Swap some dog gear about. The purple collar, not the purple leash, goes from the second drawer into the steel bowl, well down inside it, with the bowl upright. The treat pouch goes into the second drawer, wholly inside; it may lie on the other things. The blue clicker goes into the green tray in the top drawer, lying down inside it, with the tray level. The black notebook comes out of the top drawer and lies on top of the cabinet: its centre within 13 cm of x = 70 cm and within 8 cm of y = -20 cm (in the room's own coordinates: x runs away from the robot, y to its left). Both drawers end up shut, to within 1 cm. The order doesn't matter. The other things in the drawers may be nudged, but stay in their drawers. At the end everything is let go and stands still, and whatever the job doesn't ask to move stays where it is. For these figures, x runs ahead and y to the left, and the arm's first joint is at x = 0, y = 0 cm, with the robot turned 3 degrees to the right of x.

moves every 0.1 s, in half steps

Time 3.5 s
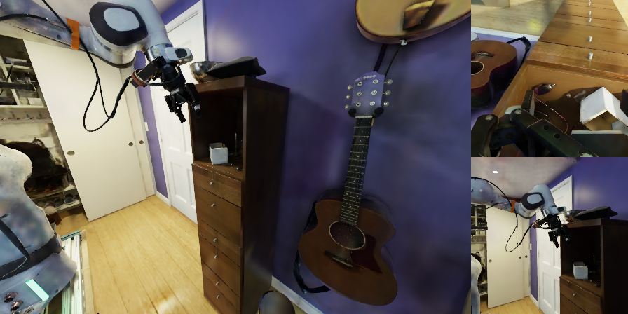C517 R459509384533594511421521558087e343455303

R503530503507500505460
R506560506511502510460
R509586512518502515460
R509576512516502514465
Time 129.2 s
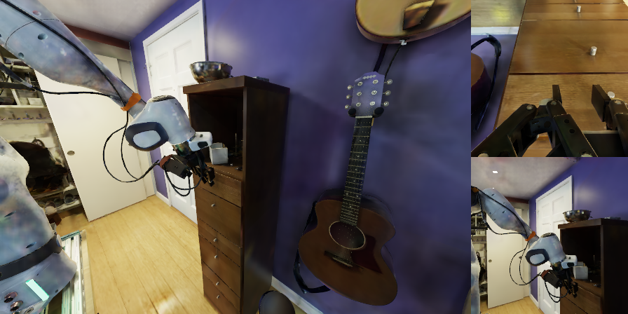C517 R470570386527591532424500565036e367451320

hold
hold
hold
hold
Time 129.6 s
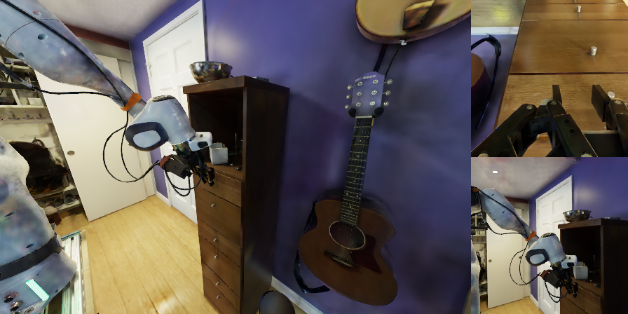C517 R470570386527591532424500565036e367451320

done
